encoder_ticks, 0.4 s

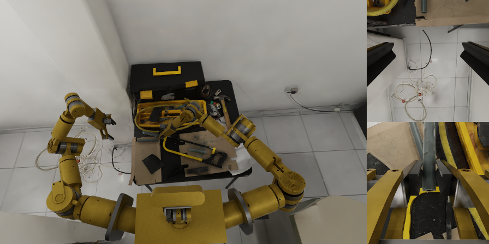R joints -23 97 46 -45 49 76 -18, 465 121 102, 12 48 -87, 94 -33 -5, 19. L joints 9 52 -45 -84 -84 119 33, 460 387 194, -1 -21 -98, -100 2 0, 90. Camera -102 -21 1358, 46 -1 -89, -6 -100 -1
1786,3154,2572,1531,2611,2918,1840,19,2145,2635,1541,1090,1087,3403,2420,90

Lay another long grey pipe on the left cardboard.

1721,3167,2595,1581,2663,2840,1610,6,2147,2638,1542,1089,1088,3401,2420,91
